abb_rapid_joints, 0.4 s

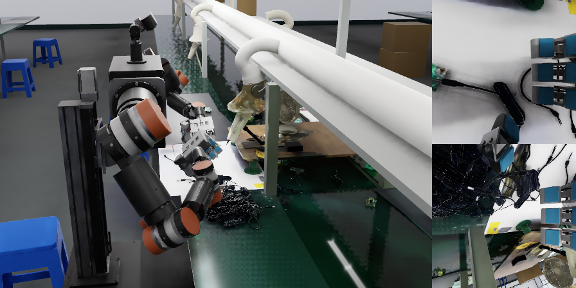R joints 122 -72 20 100 -68 22 -119, 246 -73 114, 64 10 -76, -35 -84 -40, 61, tips -100 -57 141, -113 -131 143, -88 -150 140, -61 -166 137. L joints -119 -43 -24 106 -134 -35 -74, 239 214 52, 13 9 -99, 48 -88 -1, 33, tips -101 67 135, -98 113 134, -70 126 131, -41 137 124. Camera 42 -1768 838, 13 93 -34, 99 -14 0
T_ROB_R: MoveAbsJ [122.1,-72.1,20.2,100.4,-68.4,22.1,-119.3], vmax, fine, tool0;
T_ROB_R: g_MoveTo 60.7;
T_ROB_R: Set_thumb [-100.2,-57.4,140.9];
T_ROB_R: Set_index [-112.7,-131.1,142.8];
T_ROB_R: Set_middle [-87.7,-150.3,140.4];
T_ROB_R: Set_ring [-60.5,-166.2,137.2];
T_ROB_L: MoveAbsJ [-118.9,-42.7,-23.6,105.9,-134.3,-35.3,-74.5], vmax, fine, tool0;
T_ROB_L: g_MoveTo 33.3;
T_ROB_L: Set_thumb [-101.1,66.5,135.0];
T_ROB_L: Set_index [-97.5,112.7,133.9];
T_ROB_L: Set_middle [-69.8,126.1,131.0];
T_ROB_L: Set_ring [-41.0,136.6,123.6];

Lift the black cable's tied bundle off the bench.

T_ROB_R: g_MoveTo 63.6;
T_ROB_R: Set_thumb [-100.2,-58.0,140.6];
T_ROB_R: Set_index [-112.5,-130.8,142.7];
T_ROB_R: Set_middle [-87.4,-149.9,140.3];
T_ROB_R: Set_ring [-60.3,-165.9,137.1];
T_ROB_L: MoveAbsJ [-119.7,-42.8,-21.3,104.9,-136.8,-34.5,-71.5], vmax, fine, tool0;
T_ROB_L: g_MoveTo 36.4;
T_ROB_L: Set_index [-97.4,112.6,133.8];
T_ROB_L: Set_middle [-69.7,126.0,130.9];
T_ROB_L: Set_ring [-40.9,136.5,123.5];
